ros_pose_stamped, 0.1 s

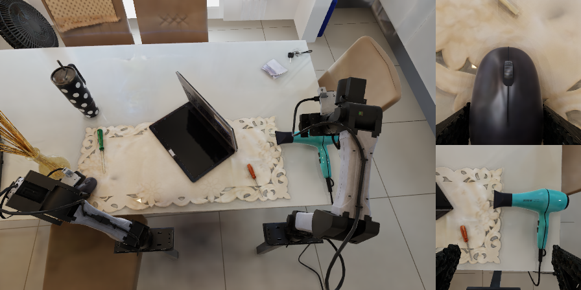R 276 -311 314, 45 0 -89, 2 -100 0, 94. L 193 532 17, 39 -32 -86, -61 -79 2, 66. Camera -123 21 996, 45 -3 -89, -5 -100 1
right_pose: {position: {x: 0.2763, y: -0.3108, z: 0.3137}, orientation: {x: -0.973, y: -0.009, z: -0.230, w: 0.000}}
right_gripper: {position: 0.0940}
left_pose: {position: {x: 0.1926, y: 0.5317, z: 0.0173}, orientation: {x: 0.915, y: -0.307, z: 0.244, w: 0.093}}
left_gripper: {position: 0.0656}

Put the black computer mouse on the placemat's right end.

right_pose: {position: {x: 0.2763, y: -0.3108, z: 0.3138}, orientation: {x: -0.973, y: -0.009, z: -0.230, w: 0.000}}
left_pose: {position: {x: 0.1847, y: 0.4974, z: 0.0610}, orientation: {x: 0.942, y: -0.256, z: 0.174, w: 0.128}}
left_gripper: {position: 0.0609}
